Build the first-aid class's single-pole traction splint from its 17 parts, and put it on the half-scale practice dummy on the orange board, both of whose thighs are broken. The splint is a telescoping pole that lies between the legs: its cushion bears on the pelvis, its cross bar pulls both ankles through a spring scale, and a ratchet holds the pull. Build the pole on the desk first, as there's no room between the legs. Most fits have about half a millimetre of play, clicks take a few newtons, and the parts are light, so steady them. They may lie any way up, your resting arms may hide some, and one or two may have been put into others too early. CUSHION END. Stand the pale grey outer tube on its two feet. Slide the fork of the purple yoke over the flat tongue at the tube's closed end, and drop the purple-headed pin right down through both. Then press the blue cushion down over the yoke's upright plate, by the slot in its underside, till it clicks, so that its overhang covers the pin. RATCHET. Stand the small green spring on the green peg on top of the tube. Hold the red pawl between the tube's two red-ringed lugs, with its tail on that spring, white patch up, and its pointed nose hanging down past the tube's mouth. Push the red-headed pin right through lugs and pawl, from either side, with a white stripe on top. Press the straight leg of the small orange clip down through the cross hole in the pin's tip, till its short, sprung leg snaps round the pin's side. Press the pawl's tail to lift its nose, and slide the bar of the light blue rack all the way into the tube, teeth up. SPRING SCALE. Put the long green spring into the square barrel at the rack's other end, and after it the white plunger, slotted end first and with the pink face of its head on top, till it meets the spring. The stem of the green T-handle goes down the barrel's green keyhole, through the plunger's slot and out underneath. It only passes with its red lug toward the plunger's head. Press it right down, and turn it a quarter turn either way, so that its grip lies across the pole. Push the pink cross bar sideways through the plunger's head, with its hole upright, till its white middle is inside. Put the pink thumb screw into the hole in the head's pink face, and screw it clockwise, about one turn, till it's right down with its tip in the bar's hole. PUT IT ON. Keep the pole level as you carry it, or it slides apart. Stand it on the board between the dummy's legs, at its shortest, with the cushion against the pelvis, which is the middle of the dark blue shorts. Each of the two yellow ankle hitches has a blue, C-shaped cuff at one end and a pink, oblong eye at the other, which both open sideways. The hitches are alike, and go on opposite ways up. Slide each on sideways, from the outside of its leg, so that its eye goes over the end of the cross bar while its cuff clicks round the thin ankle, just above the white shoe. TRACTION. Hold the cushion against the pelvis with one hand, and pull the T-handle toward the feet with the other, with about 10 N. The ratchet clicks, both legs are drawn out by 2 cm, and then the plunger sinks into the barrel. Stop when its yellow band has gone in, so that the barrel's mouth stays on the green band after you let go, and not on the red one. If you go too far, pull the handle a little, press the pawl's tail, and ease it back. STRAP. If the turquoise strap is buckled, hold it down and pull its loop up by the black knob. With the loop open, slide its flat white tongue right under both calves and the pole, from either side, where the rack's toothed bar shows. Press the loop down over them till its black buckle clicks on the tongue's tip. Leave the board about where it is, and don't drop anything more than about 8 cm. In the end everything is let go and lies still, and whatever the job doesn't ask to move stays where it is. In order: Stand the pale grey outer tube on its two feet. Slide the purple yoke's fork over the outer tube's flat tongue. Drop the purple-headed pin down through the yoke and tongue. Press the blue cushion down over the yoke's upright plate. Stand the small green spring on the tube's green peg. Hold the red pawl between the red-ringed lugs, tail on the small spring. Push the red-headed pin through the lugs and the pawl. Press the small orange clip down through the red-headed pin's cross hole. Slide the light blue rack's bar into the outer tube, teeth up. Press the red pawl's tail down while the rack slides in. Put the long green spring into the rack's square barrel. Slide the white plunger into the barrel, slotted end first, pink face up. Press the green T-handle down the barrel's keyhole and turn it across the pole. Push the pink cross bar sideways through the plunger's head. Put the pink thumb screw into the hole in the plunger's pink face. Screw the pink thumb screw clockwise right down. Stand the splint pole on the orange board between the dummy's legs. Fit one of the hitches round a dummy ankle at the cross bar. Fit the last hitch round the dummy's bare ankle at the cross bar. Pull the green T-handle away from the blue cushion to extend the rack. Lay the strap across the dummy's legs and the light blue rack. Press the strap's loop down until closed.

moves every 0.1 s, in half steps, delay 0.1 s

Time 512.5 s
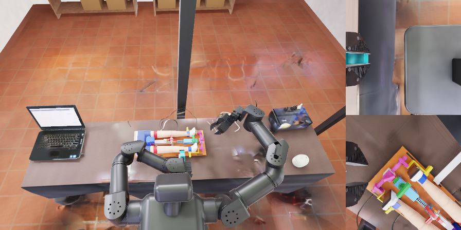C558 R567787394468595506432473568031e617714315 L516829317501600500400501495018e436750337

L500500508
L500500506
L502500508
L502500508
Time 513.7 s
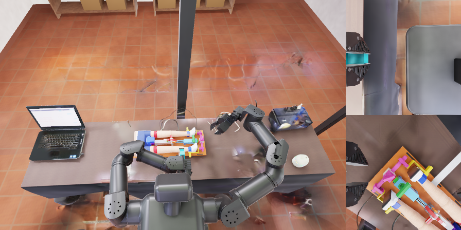C558 R567787394468595506432473568031e617714315 L515829320500600500400500495018e435751336

L502498508
L502498508
L502498508
L502498508
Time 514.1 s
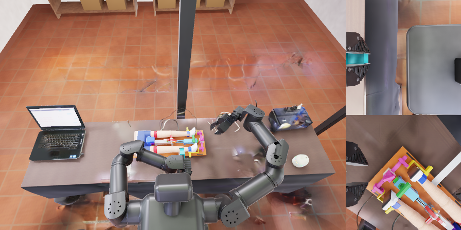C558 R567787394468595506432473568031e617714315 L515829321500600500400500495018e435751336

L502498508
L502498508
L502498508
L501498510
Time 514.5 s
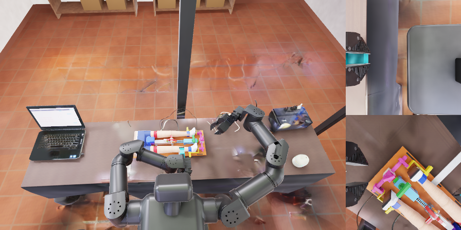C558 R567787394468595506432473568031e617714315 L515829322500600500400500495018e434751336

L501498510
L501498510
L502498508
L502498508
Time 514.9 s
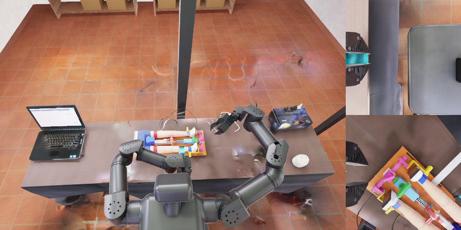C558 R567787394468595506432473568031e617714315 L515829323500600500400500495018e434750336

L501498510
L501498510
L501498510
L502498508
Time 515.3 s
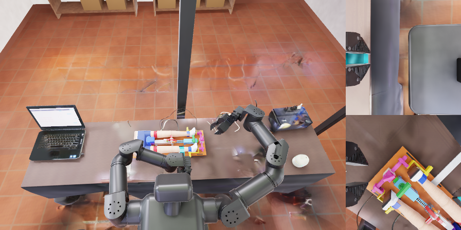C558 R567787394468595506432473568031e617714315 L515829325500600500400500495018e434750336

L502498508
L501498510
L503498510
L502498506
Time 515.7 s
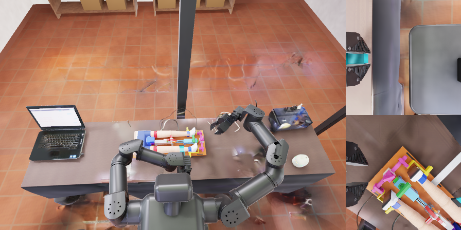C558 R567787394468595506432473568031e617714315 L515829326500600500400500495018e434750336

L502498502
hold
L502498502
L502498502
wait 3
L501500512
L501500524
L499500526
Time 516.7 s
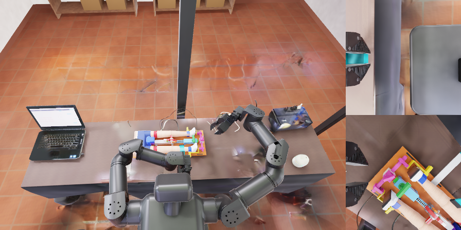C558 R567787394468595506432473568031e617714315 L515829328501600500400501496018e434749337

L499500526
L498500528
L498500528
L498500528
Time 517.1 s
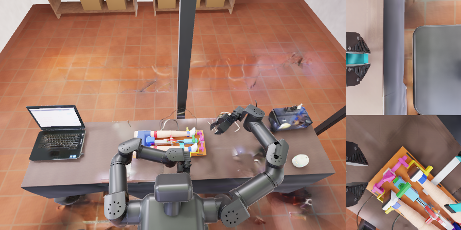C558 R567787394468595506432473568031e617714315 L515829333501600500400501496018e434749337

L498500528
L499500526
L499500526
L498500528
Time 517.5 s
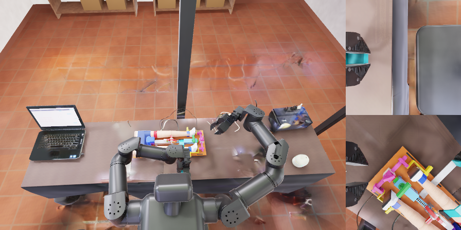C558 R567787394468595506432473568031e617714315 L515829338501600500400501496018e434748337

L501498526
L501498524
L500500528e500508498
L499500526e500508498
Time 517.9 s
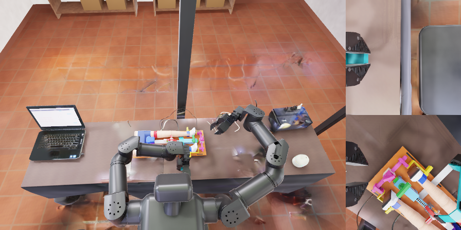C558 R567787394468595506432473568031e617714315 L515829343501600501400501496018e434747337

L499502522
L499502526
L499500524
L499498524
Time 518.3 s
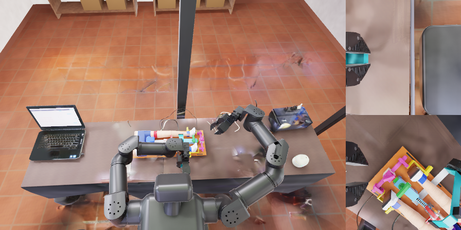C558 R567787394468595506432473568031e617714315 L514829348501600500400501495018e435748337

L501500526
L501500524
L501500522
L501500522
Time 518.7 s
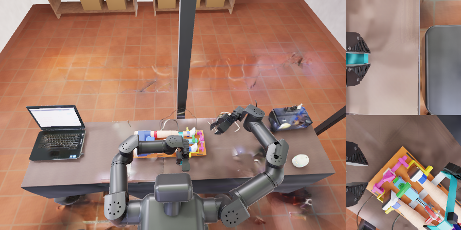C558 R567787394468595506432473568031e617714315 L514829352501600500400501495018e436747337

L499500522
L499500518
L499500516
L501500514
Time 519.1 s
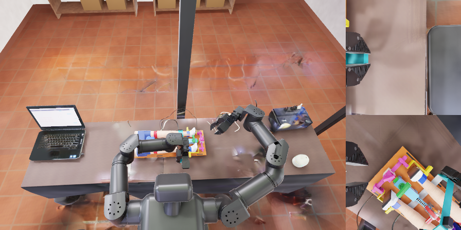C558 R567787394468595506432473568031e617714315 L514829356501600500400501495018e437747337

L499500514e502510498
L499500512e502510498
L500500508
L499500510
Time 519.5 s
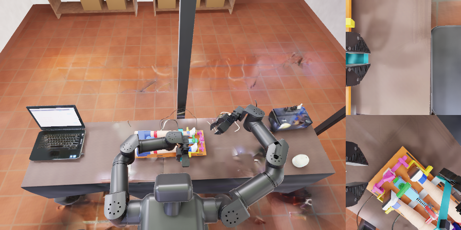C558 R567787394468595506432473568031e617714315 L514829358501600501400501495018e437748337

L500500506
L500500506
L500500506
L500500508
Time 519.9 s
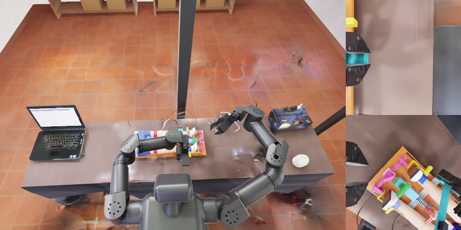C558 R567787394468595506432473568031e617714315 L514829359501600500400501495018e438748337

L502500508
L502500506
L502500506
L500500506
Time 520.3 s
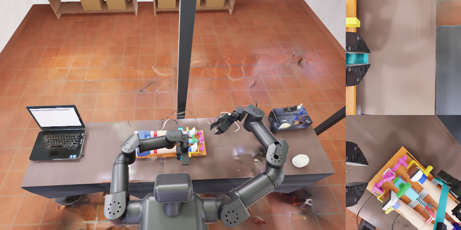C558 R567787394468595506432473568031e617714315 L514829361501600500400501495018e438748337

L500500506
L500500506
L502500506
L502500506
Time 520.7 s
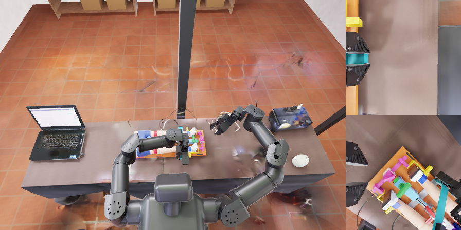C558 R567787394468595506432473568031e617714315 L513829362501600500400501495018e439748337

L500500506
L500500506
L500500504
Le500510498
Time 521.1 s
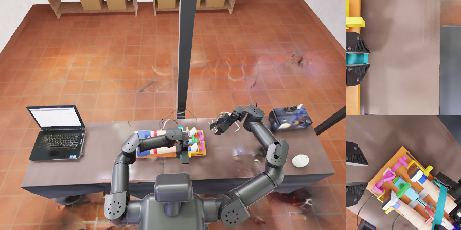C558 R567787394468595506432473568031e617714315 L513829363501600500400501495018e439748337

Le498510498
hold
hold
hold
